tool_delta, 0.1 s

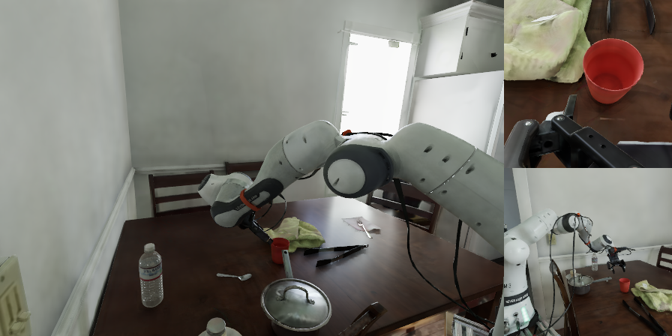R 71 470 874, 65 70 28, 40 0 -92, 88. Camera 590, 1 22 98, 100 -3 0

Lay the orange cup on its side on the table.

R486494535500500500501
